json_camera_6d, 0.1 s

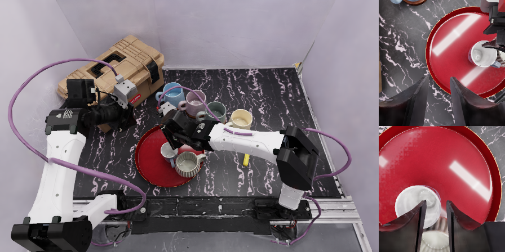R -66 49 812, -47 -8 88, 76 -53 37, 28. L -200 -26 709, 52 -16 84, 74 57 -36, 27. Camera 852, -3 -51 -86
{"right": {"position": [-0.066, 0.049, 0.812], "rotation": [-0.440, -0.843, -0.310, 0.763, -0.533, 0.366], "gripper": 0.028}, "left": {"position": [-0.200, -0.026, 0.709], "rotation": [0.416, -0.807, -0.420, 0.743, 0.567, -0.355], "gripper": 0.027}}

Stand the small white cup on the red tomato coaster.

{"right": {"position": [-0.064, 0.049, 0.811], "rotation": [-0.442, -0.843, -0.308, 0.768, -0.533, 0.355], "gripper": 0.027}, "left": {"position": [-0.200, -0.026, 0.709], "rotation": [0.416, -0.807, -0.420, 0.743, 0.567, -0.355], "gripper": 0.027}}
